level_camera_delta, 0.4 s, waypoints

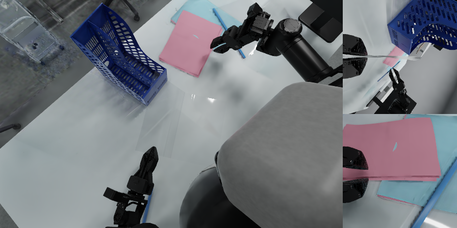R 201 812 502, -42 89 21, 80 46 -38, 17. L -69 757 29, 31 14 94, 80 -58 -18, 1. Camera 860, 0 98 22, 100 0 0

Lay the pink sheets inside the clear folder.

R491506501494499490519 L501501499500499501499
